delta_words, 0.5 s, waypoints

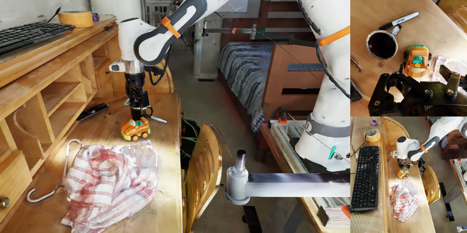R -151 424 817, 1 100 0, 58 0 -81, 88. Camera 532, 0 48 87, 100 0 0

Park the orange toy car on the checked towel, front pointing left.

R left 2 down 68 near 2 cw 1 open 1
